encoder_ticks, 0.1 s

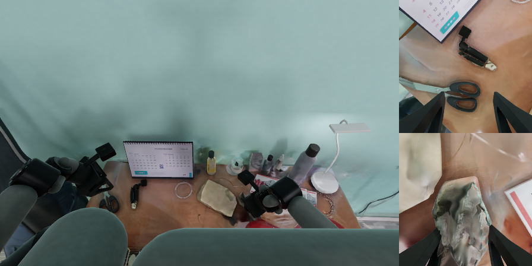R joints 18 32 -23 -122 -2 68 -14, 375 -126 15, 25 17 -95, 56 -83 0, 44. L joints 39 65 38 -131 10 41 -62, 388 361 152, 28 -32 -91, -74 -67 0, 51. Torso joints 617. Base. Camera 63 61 714, 69 0 -72, 0 -100 0
2249,2413,1783,665,2023,2826,1883,44,2494,2782,2480,557,2167,2514,1345,51,617,0,0,2048

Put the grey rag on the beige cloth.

2249,2418,1783,651,2026,2834,1883,38,2494,2782,2480,557,2167,2514,1345,52,617,0,0,2048
